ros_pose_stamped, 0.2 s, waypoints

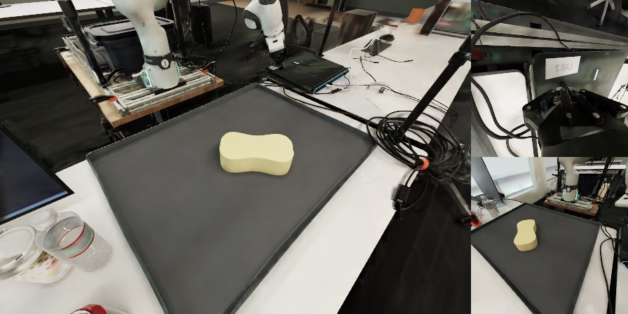R 289 535 64, 0 49 -87, -1 87 49, 0. Camera 910 -357 469, -51 46 -72, 67 74 1
pose: {position: {x: 0.2894, y: 0.5355, z: 0.0639}, orientation: {x: -0.007, y: 0.968, z: 0.251, w: 0.002}}
gripper: {position: 0.0001}

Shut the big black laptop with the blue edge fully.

pose: {position: {x: 0.2901, y: 0.5387, z: 0.0485}, orientation: {x: -0.015, y: 0.966, z: 0.259, w: -0.003}}
gripper: {position: 0.0005}
